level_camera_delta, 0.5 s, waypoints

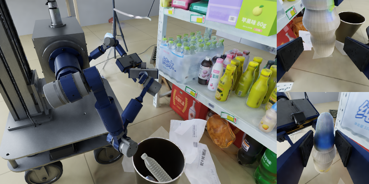R 33 528 1007, 4 35 94, 100 0 -5, 37. L 11 596 1034, 55 51 -66, -77 0 -64, 76. Camera 998, 0 56 83, 100 0 0

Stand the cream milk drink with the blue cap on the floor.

R498497501500500500463 L514513483500500500498
